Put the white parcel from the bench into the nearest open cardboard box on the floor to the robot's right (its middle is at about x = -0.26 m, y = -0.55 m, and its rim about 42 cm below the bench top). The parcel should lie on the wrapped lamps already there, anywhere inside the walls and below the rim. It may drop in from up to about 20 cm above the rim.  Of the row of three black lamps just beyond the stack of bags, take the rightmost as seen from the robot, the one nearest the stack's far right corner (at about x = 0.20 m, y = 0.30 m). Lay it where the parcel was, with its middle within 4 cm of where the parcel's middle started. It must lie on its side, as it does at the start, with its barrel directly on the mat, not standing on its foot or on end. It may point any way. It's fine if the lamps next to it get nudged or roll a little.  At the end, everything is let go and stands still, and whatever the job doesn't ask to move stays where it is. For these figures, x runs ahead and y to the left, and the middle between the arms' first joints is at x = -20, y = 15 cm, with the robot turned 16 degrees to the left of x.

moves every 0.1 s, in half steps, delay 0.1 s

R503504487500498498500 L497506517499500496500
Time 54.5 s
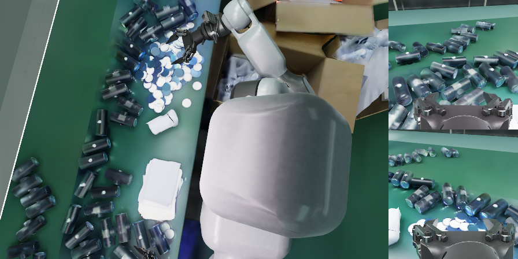C581 R476752365420557479476502597090e593733313 L444751176426556536541496591090e587710150

R505508476501494496500 L495510534496498493500
R508514461501490494500e541464510 L489510555496498491500
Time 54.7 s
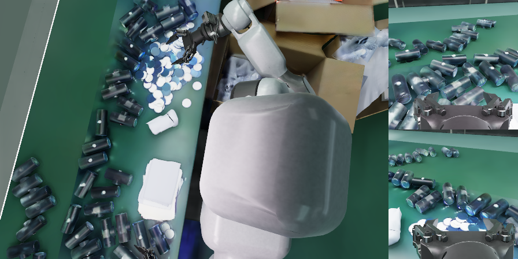C581 R476752363421558479475502597090e595731314 L444753178427559534540496592090e585712150

R511516455501488494500e552452516 L487512566496498489500e444466397
R516524450500488492500 L485516577494500489500e398422327
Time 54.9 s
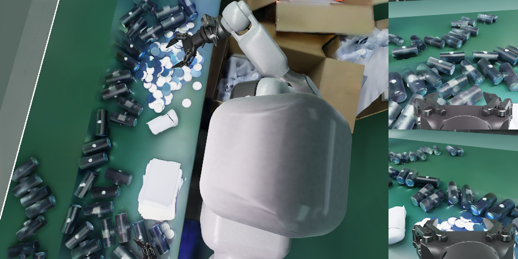C581 R477754359423559476471502596090e598728314 L442753184428562532537496593090e580710141

R515524444500486490500 L495528585490502484500e355422324
R514522440500486492500e542452516 L498530588492502481500e325460369
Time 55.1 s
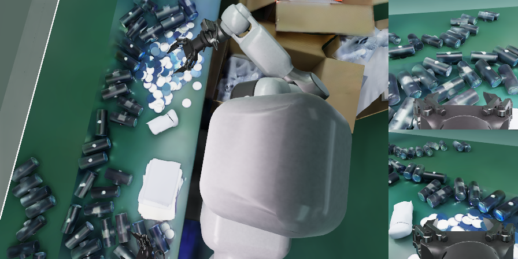C581 R478756354426561472467503594090e602725315 L441756191431567529536496593090e567704126

R514522438500484492500e548442523 L494524587492502483500
R519528437501484487500 L489522582493500485500
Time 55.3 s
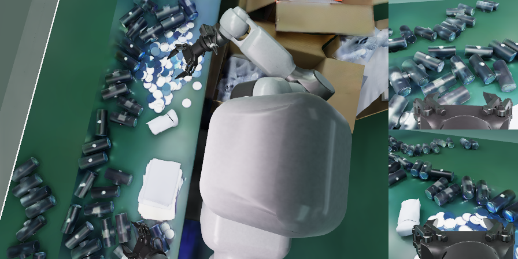C581 R479758348429563469463504593090e605721317 L440759199436572527535497594090e550703117

R516524437502484489500 L487520584493500485500e322536488
R514522440502486491500e524458519 L484522581493500485500e329544511
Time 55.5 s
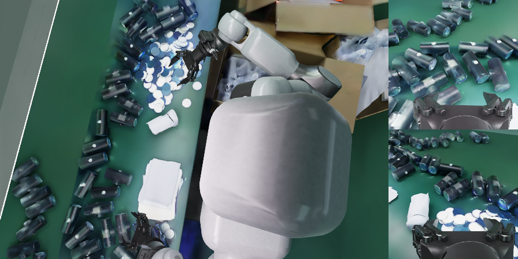C581 R481760342433566465458505590090e608717318 L439762207440576524534496594090e533707115

R514522440500486492500e526454525 L481520577491500486500
R517524437500484490500 L482522579493498485500
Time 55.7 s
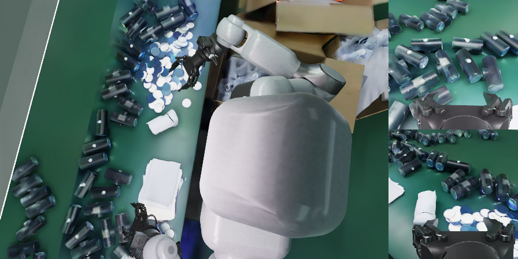C581 R482762336436568463454506589090e610713320 L438764214445581521533498594090e518712119

R516522439500484490500 L480520582493498487500
R513520446502486491500 L481520575493498487500
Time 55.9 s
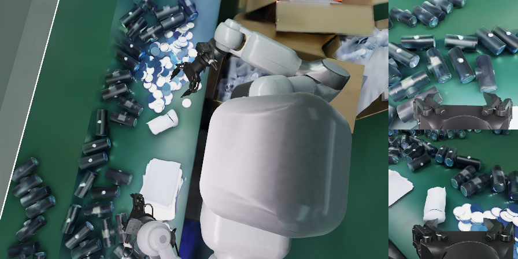C581 R483765330441570459449507586090e611711322 L437766222449584518532498595090e506720126

R512518450501488494500e509472523 L483520573493498487500e409542580
R509516455501490494500e507472523 L484520563494498489500e410516566
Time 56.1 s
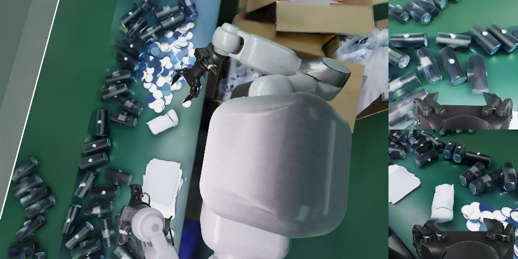C581 R484766325444571457446508584090e612709323 L435768229453587516531499595090e497724134

R511516457501490494500 L485518556496498489500
R509512463501490496500 L487516544494498491500
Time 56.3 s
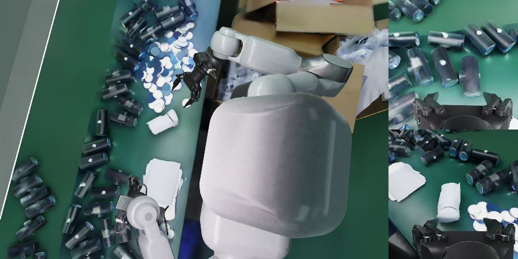C581 R485768321447572456444509582090e613707325 L435770236457589515530498595090e487723139

R508512470501492496500 L483512536492498493500e395440526
R505508483 L490508520
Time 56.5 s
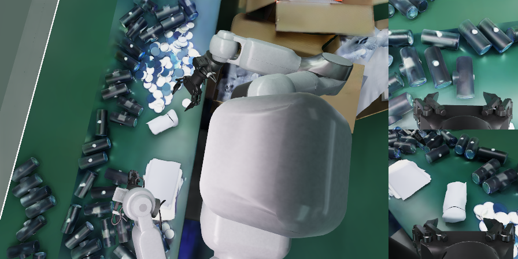C581 R486769318449573454441510580090e612706326 L434772240460591513529499596090e478719142

R501502494 L491502504
L500502498
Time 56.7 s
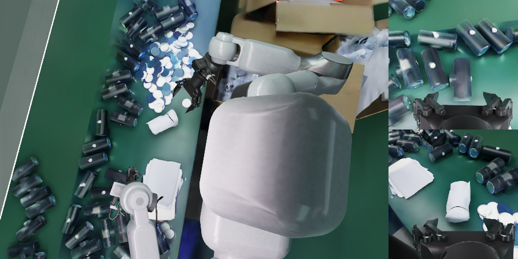C581 R486769317450573454441510580090e612706326 L433772240460591512529500596090e474716143

hold
hold
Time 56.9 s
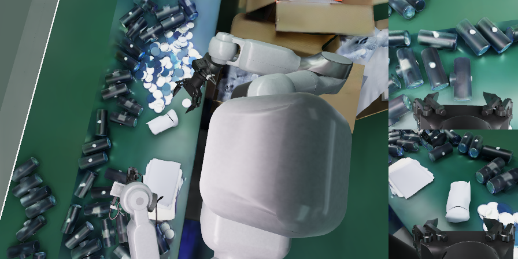C581 R486769317450573454441510580090e612706326 L433772240460591512529500596090e474716143

R481518486 L507520503502500500475
R461536471 L513540505502498500475
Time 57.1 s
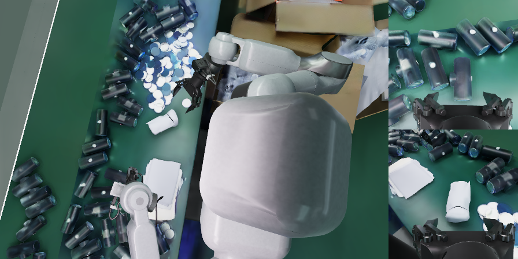C581 R485771317450574455441510580090e611707327 L433773241459590513529500596083e475717143

R448548456498496500500 L511558504500498500482e496494499
R443556453 L502562508e484488503
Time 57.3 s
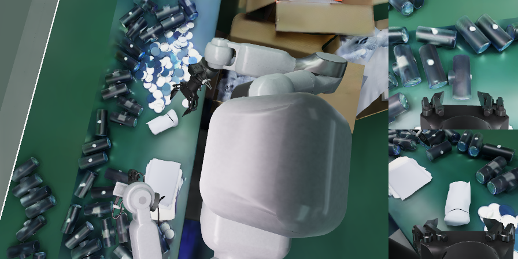C581 R481775313450574454441510580090e608711329 L435778242460590513528499596065e475717143

R450554455 L488554501
R459552460 L484550501
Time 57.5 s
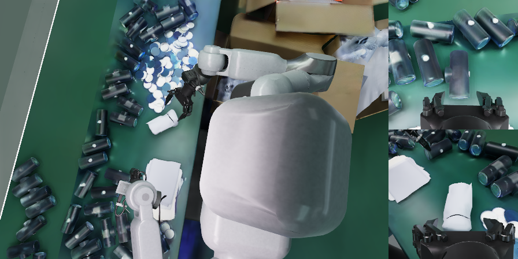C581 R476781308451574454440510580090e604715330 L433784242459590513529499596065e474716143

R467544468 L482540504
R472538473e471526508 L486536503e481490508
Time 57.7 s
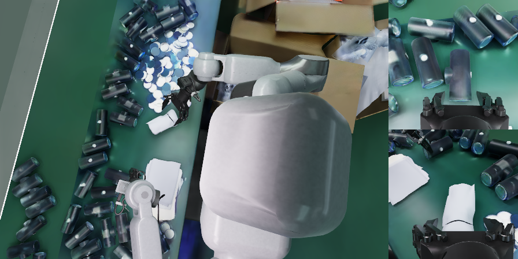C581 R472786305451574454440510579090e601718331 L432788243459590513529499596065e473716144

R477528480e479518506 L490526502e477484507
R485522485 L490518502
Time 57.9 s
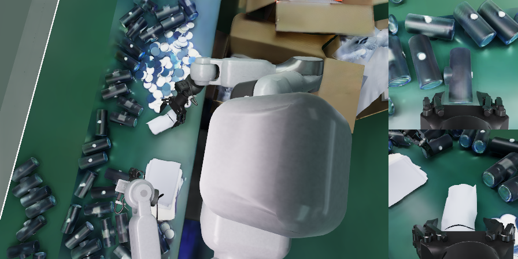C581 R470789303451573453440510579090e599720331 L431791243459590513528499596065e472715144

R490512492 L494510501
R495506497 L498504500
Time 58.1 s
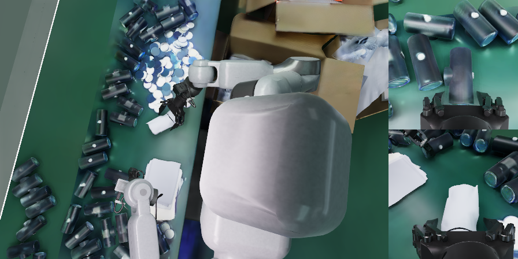C581 R469790302451573453440510579090e598721331 L430792243459590512528500596065e471715144

R498502500
hold
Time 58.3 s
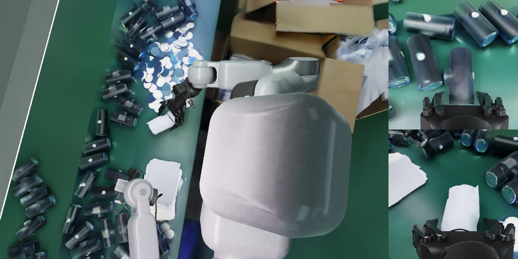C581 R469790302451573453440510579090e598721331 L430792243459590512528500596065e471715145

hold
R500502502500500500460 L500500502500500500460
R500500502500500500460 L500500502500500500460
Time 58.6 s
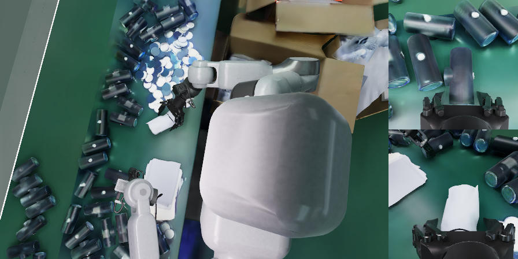C581 R469790302451573453440510579080e598721331 L430792243459590512528500596055e471715145

R500500500500500500460 L500500502500500500460
R500500502500500500460 L500500500500500500460e486486501
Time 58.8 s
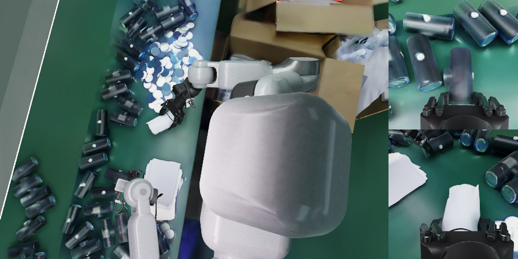C581 R469790302451573453440510579071e598721331 L430792243459590513529500596047e471714145

R500500502500500500460 L500500500500500500460e482482502
R500500502500500500460 L500500500500500500460
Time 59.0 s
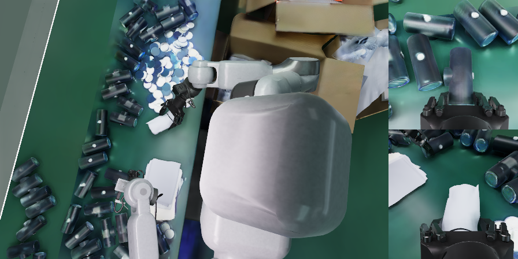C581 R469790302451573453440510579071e598721331 L430792243459590513529500596047e470713145

R500480502 L500484498
R500462502 L500468500
